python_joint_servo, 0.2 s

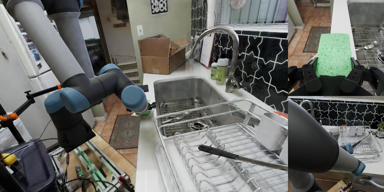R joints -264 -89 143 -106 -53 -142, 303 -166 59, 55 55 -63, 71 -71 0, 65. Camera -88 -652 435, 58 69 -44, 71 -69 -14
arm.servo_j([-4.603, -1.551, 2.493, -1.854, -0.920, -2.479])
arm.gripper.move(0.065)

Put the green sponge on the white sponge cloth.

arm.servo_j([-4.602, -1.499, 2.508, -1.922, -0.921, -2.477])
arm.gripper.move(0.024)
